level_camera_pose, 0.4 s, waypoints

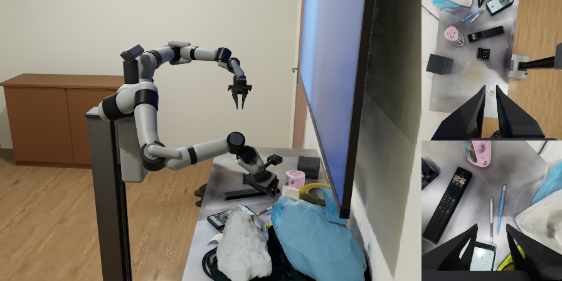R 211 757 1513, 36 87 34, 68 1 -74, 55. L 128 543 1918, 0 90 -44, -100 -1 -1, 19. Camera 836, 0 34 94, 100 0 0
R553689628536587534568501426055 L532636730500590456400499499019

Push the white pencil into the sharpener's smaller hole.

R555701632536587534568501426034 L532636730500590455400499499019
